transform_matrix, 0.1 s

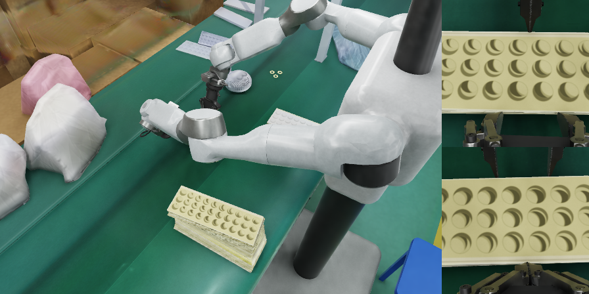R 603 -94 38, 2 39 -92, 100 -7 -1, 0. L 609 19 37, -3 -48 -88, -100 6 0, 63. Camera 32 686 1031, 34 -55 -76, -85 -53 0
right matrix: 0.066 0.998 0.022 0.603 0.919 -0.069 0.388 -0.094 0.389 -0.005 -0.921 0.038; gripper: 0.000
left matrix: -0.049 -0.998 -0.031 0.609 -0.874 0.058 -0.483 0.019 0.484 0.003 -0.875 0.037; gripper: 0.063

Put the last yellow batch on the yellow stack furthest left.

right matrix: 0.049 0.999 0.020 0.598 0.910 -0.052 0.410 -0.076 0.411 -0.002 -0.912 0.053
left matrix: -0.062 -0.997 -0.044 0.603 -0.860 0.076 -0.504 0.007 0.506 0.007 -0.863 0.051
